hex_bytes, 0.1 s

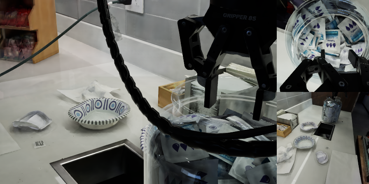R 110 163 385, 2 100 6, -83 -2 56, 54. Camera 406, 0 36 93, 100 0 0

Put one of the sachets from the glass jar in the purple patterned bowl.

8037FB8247F58127F9620
